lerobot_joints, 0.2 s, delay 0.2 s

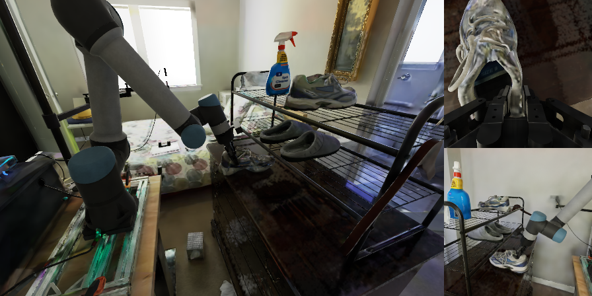R joints -181 -79 134 -166 -95 11, 489 109 75, 36 -8 -93, -22 -98 0, 17. Camera 265 -545 474, 22 87 -44, 97 -25 -3
{"j1.pos": -180.6, "j2.pos": -79.3, "j3.pos": 134.1, "j4.pos": -166.3, "j5.pos": -94.6, "j6.pos": 11.0, "grip.pos": 20}

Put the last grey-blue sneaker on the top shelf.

{"j1.pos": -181.7, "j2.pos": -91.8, "j3.pos": 131.9, "j4.pos": -143.2, "j5.pos": -92.3, "j6.pos": 8.4, "grip.pos": 0}
